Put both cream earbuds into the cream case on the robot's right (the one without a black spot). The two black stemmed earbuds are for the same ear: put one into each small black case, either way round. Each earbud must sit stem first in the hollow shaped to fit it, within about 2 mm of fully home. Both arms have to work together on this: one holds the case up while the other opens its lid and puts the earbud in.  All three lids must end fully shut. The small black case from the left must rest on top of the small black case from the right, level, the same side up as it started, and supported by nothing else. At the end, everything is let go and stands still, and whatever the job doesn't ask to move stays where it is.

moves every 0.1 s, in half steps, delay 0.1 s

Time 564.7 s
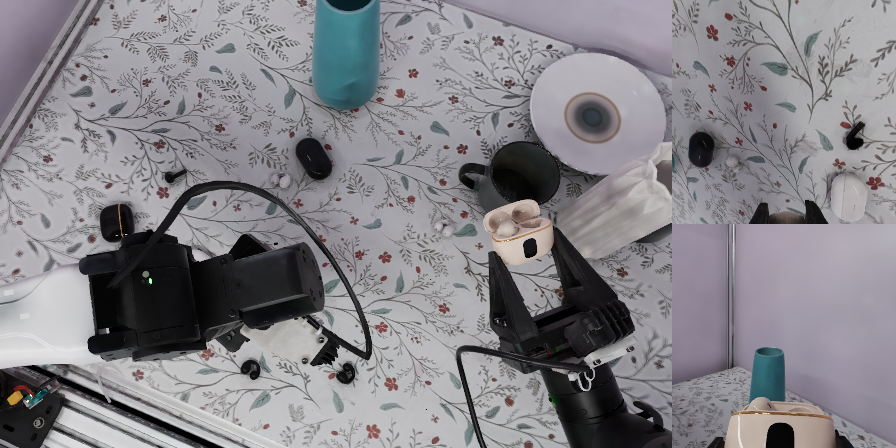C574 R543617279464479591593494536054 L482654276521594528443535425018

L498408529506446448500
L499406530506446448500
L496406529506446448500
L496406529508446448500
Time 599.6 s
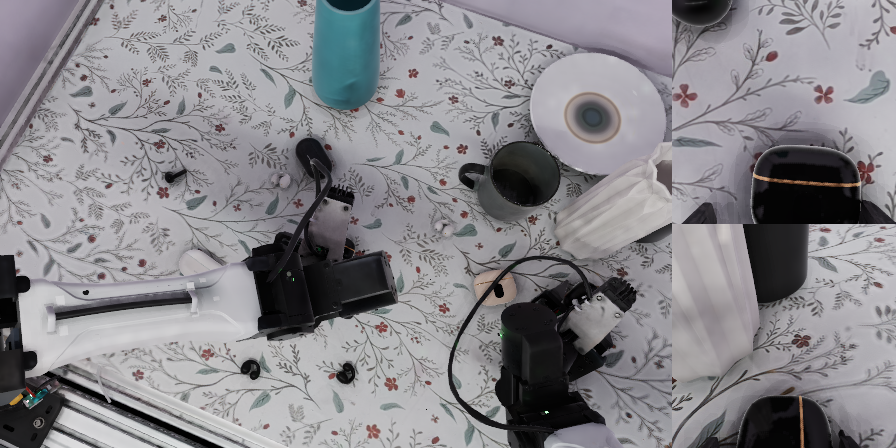C574 R584683275563547562570500428058 L498683290513587547595502469073

R500498500502500499492 L491372493507530480493
R502500499500500500492 L484384491509542477500
R501472497500500500492 L481408490509548477500
R500442496500498500492 L495422491509554477500
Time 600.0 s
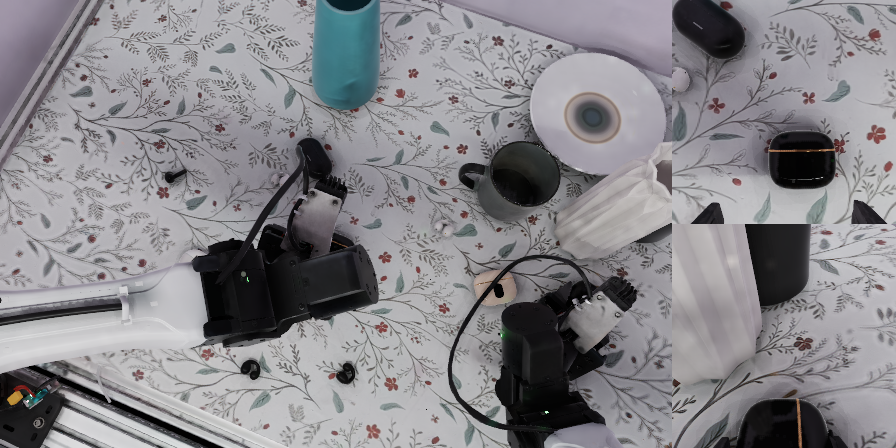C574 R584683275563547562570501429047 L495669288524585547591498459066

R500438494500498500492 L507436502507542478500
R498426484502482499495 L508434503508544476500
R495432470500466500495 L507428502509548473500
R496454456497452497506 L499422496510554470500
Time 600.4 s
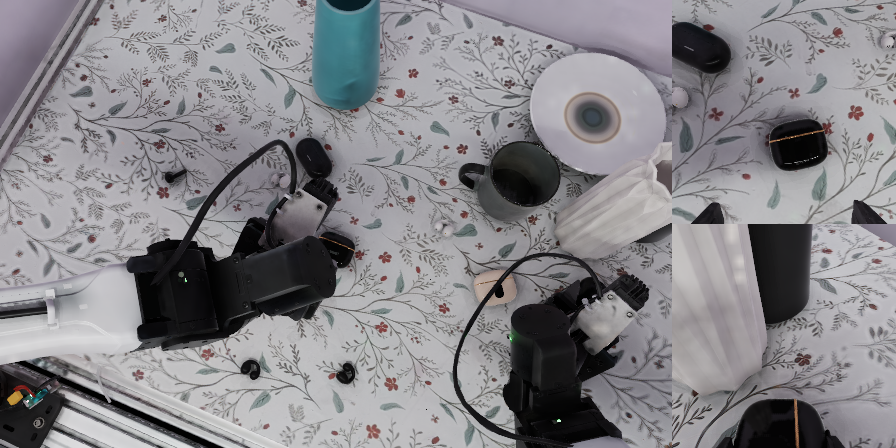C574 R584675272559547565574500433045 L492665287539582543580493440066

R490458463502446499500 L501408497511558468500
R481464479506440500500 L505402496513560465500
R475466486508436499500 L504406494514562465500
R471464492508434499500 L502414489515562466500
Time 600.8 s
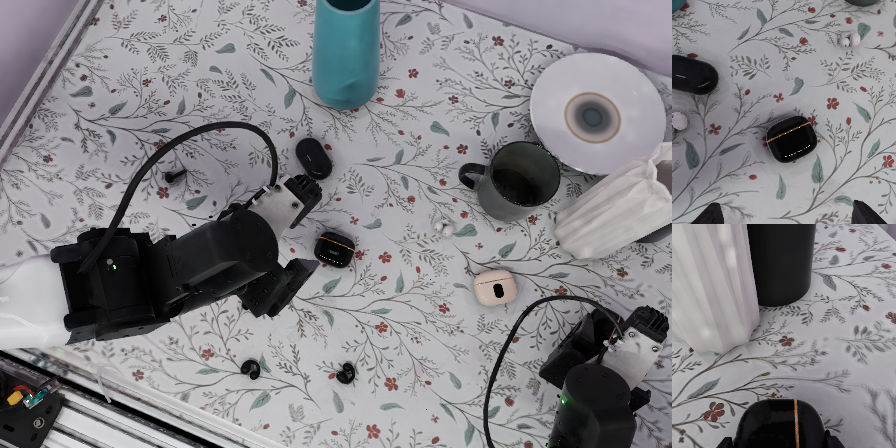C574 R585674264545550574586498449046 L489658287554576535566488426066

R469462492511434500500 L499416485515564466500
R466462496511432500500 L501412485515564466500
R466466494511430500500 L500410483515566466500
R465472498511428500500 L497410480515566466500
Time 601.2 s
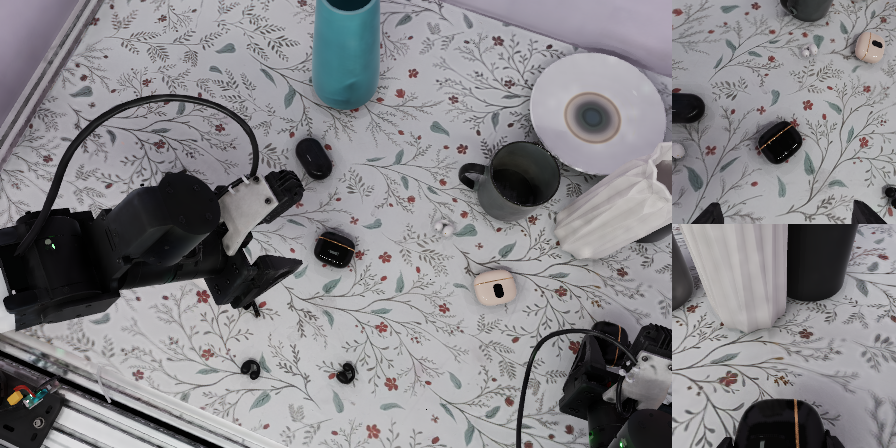C574 R585672260524551583596499473046 L486651287568569524545485412066

R465474503511428500500 L495412474516568464500
R461478504510426498500 L489414472516568464500
R459478505510424498500 L489414470516568464500
R459482509508424499500 L486412469516568464500
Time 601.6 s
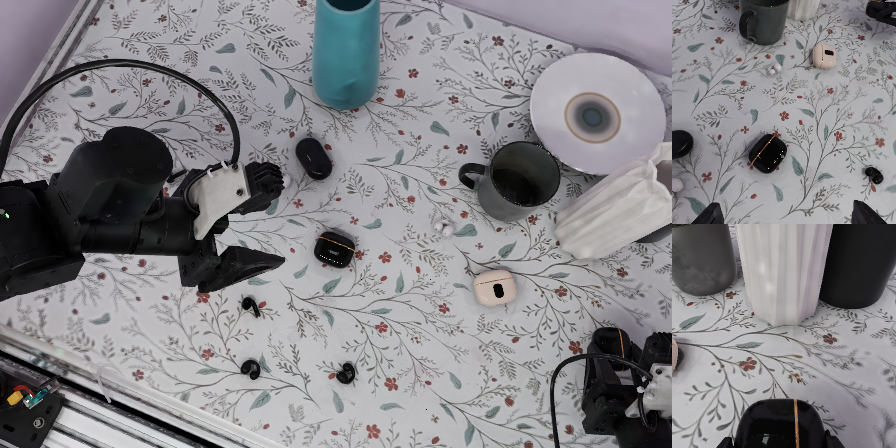C574 R585671259501550587600500499046 L484643287579560508521485403066

R461486515506424500500 L485410465516568464500
R464488522507424502500 L482404464516570464500
R465490522507424502500 L482396464517570461500
R465494522505426502500 L480396465517570461500
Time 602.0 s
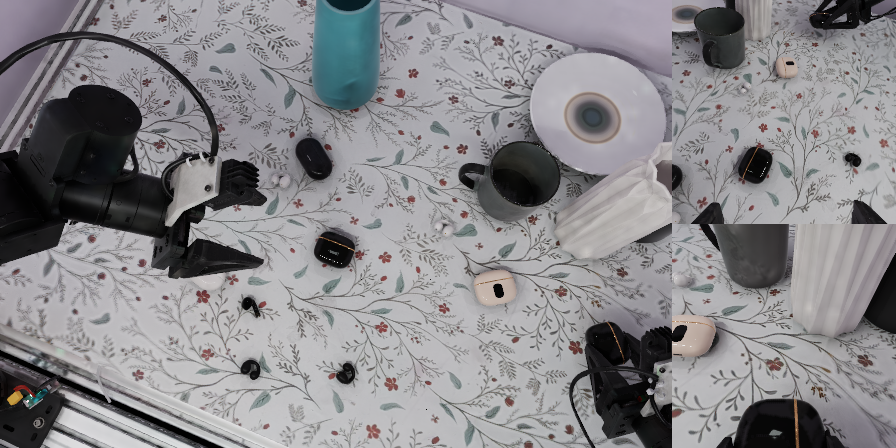C574 R584672261476550583596499529046 L482637286585551490495488401066

R466496517506428504500 L476410464514568465500
R467494508504444505500 L479436467507554474500
R470496505503448507500 L484454470504538481500
R470498505503448507500 L487464471501526485500
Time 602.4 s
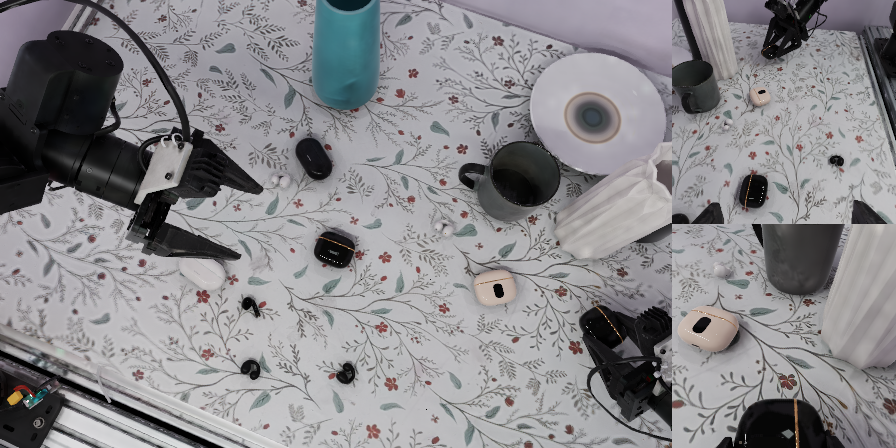C574 R583673265455550574585497553046 L480628285586543473471497404066

R477494507503458507500 L491464478499518487500
R479494506502460510500 L494462483499516487500
R477494500500464511500 L495462487499514487500
R479494506500462511500 L496466491499510487500
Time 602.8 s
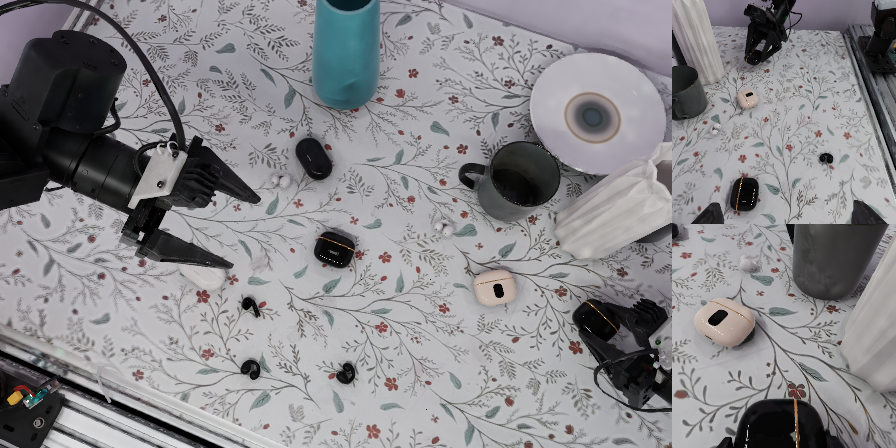C574 R583675268443551565574496567046 L479627283585542468465498406066

R481492501501472513500 L497480493499508492500
R480490497501472513500 L497490493498504494500
R479488495499472513500 L498494494
R482488505501470513500 L499496498
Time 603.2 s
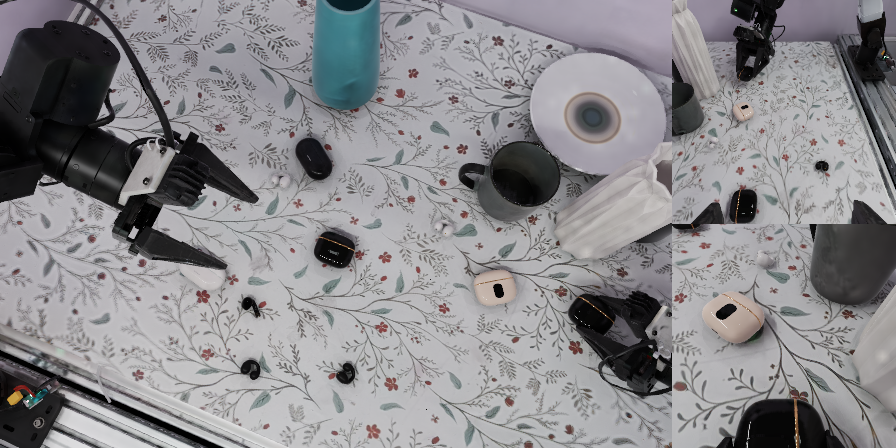C574 R582676270436552557565496576046 L479624282585538464461499408066

R484486504501474515500
R480484493499482515500
R478482487498488518500
R481478488498492518500
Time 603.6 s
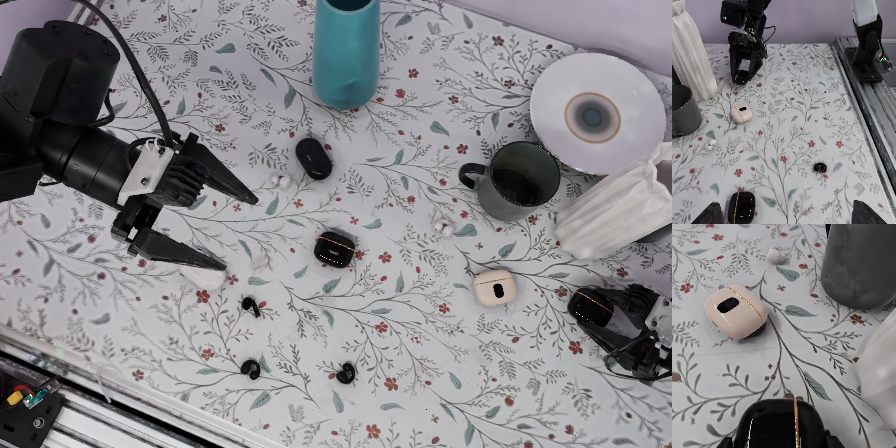C574 R582678272431553550557495582046 L479624281585538463461499408066

R483476494500494517500
R484476497502496516500
R487478501501496515500
R491484499500498511500 L498506501
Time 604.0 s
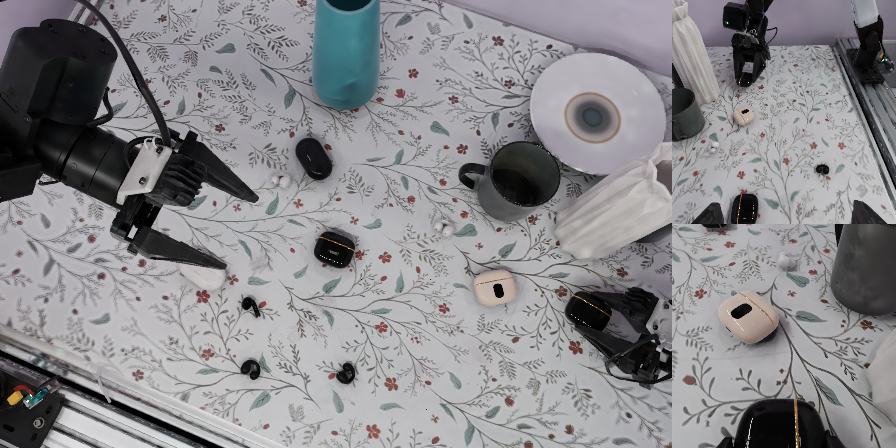C574 R581676271428550549555498584046 L479623282586537464461500408066

R494490500500498506500 L498508501
R497496499 L499506503
L499504503
hold
